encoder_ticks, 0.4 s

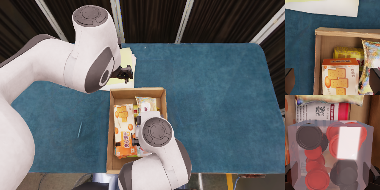R joints 13 -16 24 -161 12 146 -27, 300 -38 144, -1 0 -100, 14 -99 0, 75. L joints -10 -3 -5 -126 0 123 -69, 502 115 271, -1 0 -100, 16 -99 -1, 85. Camera 248 -4 876, 33 1 -94, 7 -100 1
2196,1868,2324,214,2189,3710,1741,75,1939,2016,1987,613,2044,3447,1265,85

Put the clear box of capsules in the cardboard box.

2192,1865,2331,216,2181,3704,1751,85,1939,2016,1987,613,2044,3447,1265,85
